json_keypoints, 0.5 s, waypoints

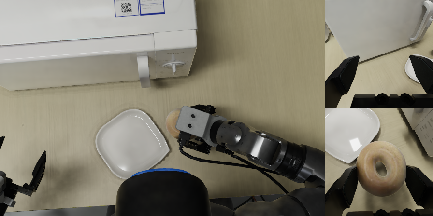R 207 -53 66, 28 57 -78, 93 -37 6, 64. L 164 272 184, 89 -37 -26, -39 -92 -1, 82. Camera 99 7 959, 16 -1 -99, -6 -100 0
{"right": {"points": [173.6, -121.4, 159.0, 168.2, -37.9, 63.3, 245.6, -68.8, 68.5]}, "left": {"points": [56.7, 316.3, 215.0, 144.0, 224.8, 183.6, 183.3, 318.6, 184.2]}}

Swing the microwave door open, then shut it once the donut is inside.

{"right": {"points": [180.4, -144.6, 164.6, 184.3, -64.4, 69.8, 244.1, -87.1, 74.8]}, "left": {"points": [56.7, 316.3, 215.0, 143.9, 224.7, 183.6, 183.3, 318.6, 184.3]}}
